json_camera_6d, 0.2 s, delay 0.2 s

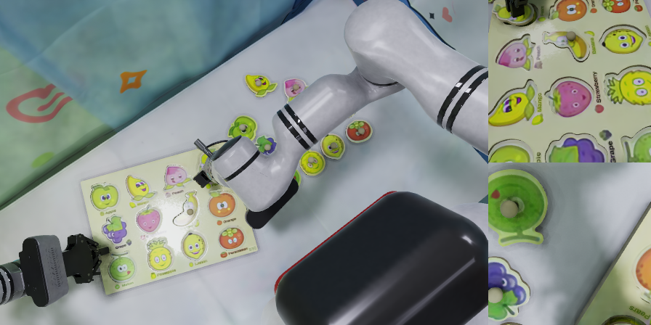R -65 6 850, -21 -1 98, -69 71 -14, 11. L -268 168 831, 46 -7 88, 21 98 -3, 0. Camera 864, 0 -17 -99
{"right": {"position": [-0.065, 0.006, 0.850], "rotation": [0.695, 0.702, 0.153, -0.688, 0.712, -0.140], "gripper": 0.011}, "left": {"position": [-0.268, 0.168, 0.831], "rotation": [0.862, -0.197, -0.468, 0.206, 0.978, -0.032], "gripper": 0.000}}

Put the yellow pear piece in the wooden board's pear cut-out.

{"right": {"position": [-0.057, 0.014, 0.853], "rotation": [0.701, 0.699, 0.139, -0.684, 0.715, -0.144], "gripper": 0.000}, "left": {"position": [-0.271, 0.169, 0.834], "rotation": [0.868, -0.200, -0.455, 0.208, 0.978, -0.034], "gripper": 0.000}}
